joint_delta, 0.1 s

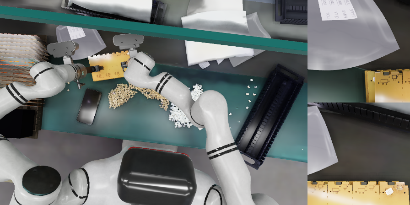R joints 95 122 -125 -34 -118 -63 224, 401 132 70, 25 23 -94, 31 -94 -14, 49. L joints -31 -62 131 102 116 58 -242, 357 285 69, 30 -9 -95, 21 -96 16, 48. Camera 200 9 893, 5 0 -100, 12 -99 0

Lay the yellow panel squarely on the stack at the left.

R499514504516503523489498 L507483504491512481504499
